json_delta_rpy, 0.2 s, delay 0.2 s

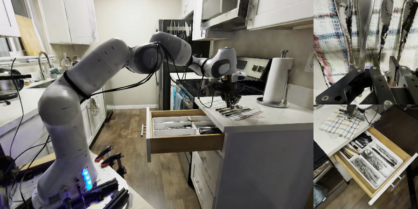R 792 -307 27, 25 -11 -96, 39 92 0, 23. Camera -134 -568 361, 68 64 -34, 68 -73 -1

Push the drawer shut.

{"arm": {"grip": 0.25}}
